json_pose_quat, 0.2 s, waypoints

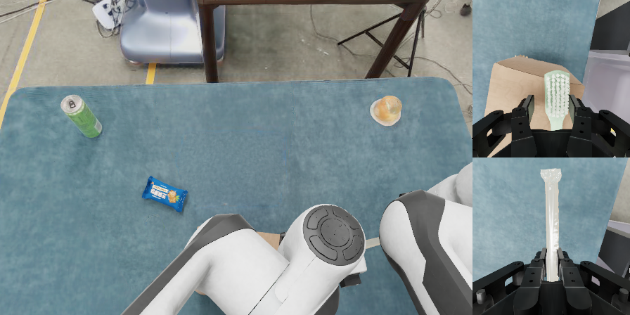R 351 -307 215, -3 0 -100, -98 -21 3, 12. L 276 -81 184, -6 -1 -100, -98 -17 6, 44. Camera 230 30 864, 40 -1 -91, 0 -100 1
{"right": {"position": [0.351, -0.307, 0.215], "rotation": [0.011, 0.779, -0.627, -0.013], "gripper": 0.012}, "left": {"position": [0.276, -0.081, 0.184], "rotation": [0.023, 0.764, -0.645, -0.023], "gripper": 0.044}}

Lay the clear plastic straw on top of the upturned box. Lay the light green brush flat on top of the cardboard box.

{"left": {"position": [0.279, -0.077, 0.210], "rotation": [0.023, 0.761, -0.648, -0.022], "gripper": 0.084}}
